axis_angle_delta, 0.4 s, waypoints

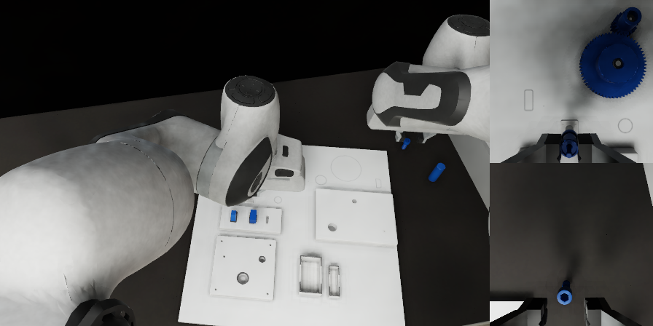R 590 -422 46, -2 1 -100, -26 -96 0, 28. L 530 -71 43, 0 0 -100, -27 -96 0, 12. Camera 143 7 765, 53 -9 -85, -18 -98 0

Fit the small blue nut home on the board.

right position: 0.3 0.0 -0.9; rotation: -0.15 -0.95 0.28 1.5; gripper: 3.0
left position: 0.0 0.1 0.0; rotation: -0.04 -0.54 -0.84 0.5; gripper: 0.0
